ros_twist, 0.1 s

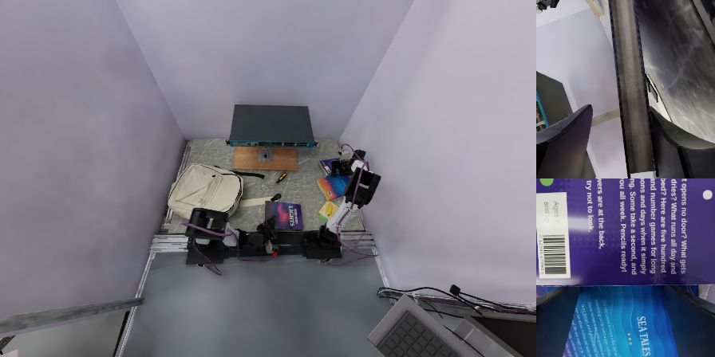R 408 -476 47, 53 10 -84, 17 -99 -2, 79. L 97 -39 72, 54 -77 -33, -3 37 -93, 49. Camera -180 12 975, 51 -3 -86, -2 -100 3

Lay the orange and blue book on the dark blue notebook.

right_twist: {linear: {x: 0.036, y: -0.003, z: 0.001}, angular: {x: -0.01, y: -0.06, z: -0.01}}
right_gripper: {position: 0.080}
left_twist: {linear: {x: 0.009, y: -0.001, z: -0.035}, angular: {x: 0.11, y: 0.37, z: 0.07}}
left_gripper: {position: 0.070}
